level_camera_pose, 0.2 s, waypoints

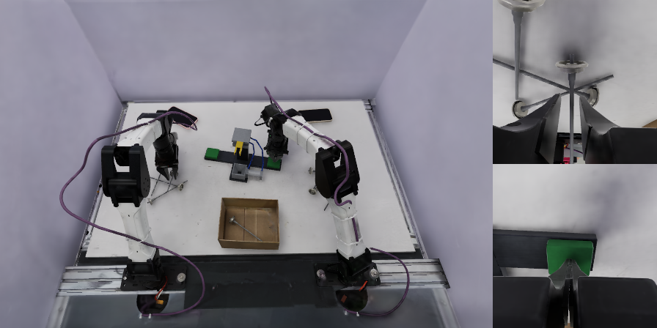R 109 884 585, 3 97 25, 99 1 -15, 0. L -284 881 506, 0 100 -7, 99 1 14, 24. Camera 926, 0 85 53, 100 0 0
R527721396503597525599501485000 L429720377500600493599501514024

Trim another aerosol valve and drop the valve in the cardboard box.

L429722376501600493599500513024
